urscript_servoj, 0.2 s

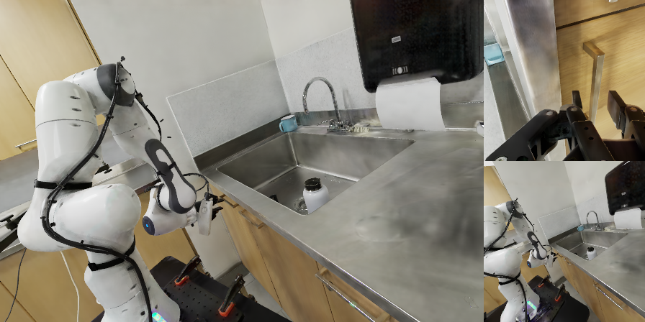R joints 32 27 4 -148 -148 116 99, 478 220 193, 92 8 -39, -40 21 -89, 32. Camera -63 -576 659, 66 69 -31, 60 -73 -33
servoj([0.5624, 0.4761, 0.0659, -2.5869, -2.5855, 2.0285, 1.7332])
rq_move(161)

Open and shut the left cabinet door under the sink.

servoj([0.5645, 0.5294, 0.0526, -2.5462, -2.6110, 2.0274, 1.7053])
rq_move(163)
